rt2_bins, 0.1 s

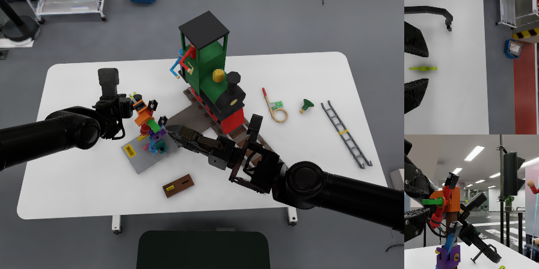R 423 76 250, 41 91 0, 0 1 -100, 21. L 647 253 52, 71 -1 -70, -2 -100 -1, 35. Camera 161 -12 856, 39 1 -92, 0 -100 -1

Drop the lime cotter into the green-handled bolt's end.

0 128 128 128 128 128 128 194 130 128 127 128 128 128 159
